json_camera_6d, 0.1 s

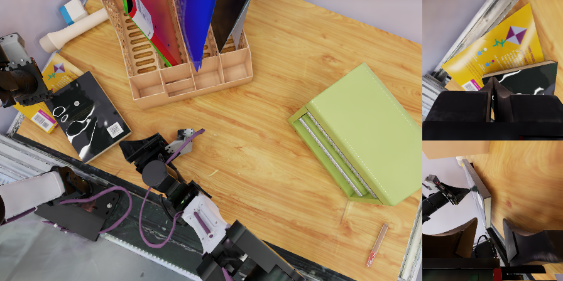R -214 20 720, -58 -63 52, 26 46 85, 54. L -441 -127 729, -17 -26 95, 93 -35 7, 0. Camera 749, 0 -16 -99
{"right": {"position": [-0.214, 0.020, 0.720], "rotation": [0.775, -0.622, 0.107, 0.255, 0.464, 0.848], "gripper": 0.054}, "left": {"position": [-0.441, -0.127, 0.729], "rotation": [-0.314, -0.900, -0.304, 0.934, -0.349, 0.069], "gripper": 0.000}}

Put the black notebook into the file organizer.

{"right": {"position": [-0.220, 0.017, 0.729], "rotation": [0.780, -0.616, 0.113, 0.229, 0.448, 0.864], "gripper": 0.055}, "left": {"position": [-0.440, -0.125, 0.733], "rotation": [-0.315, -0.901, -0.298, 0.935, -0.349, 0.067], "gripper": 0.000}}
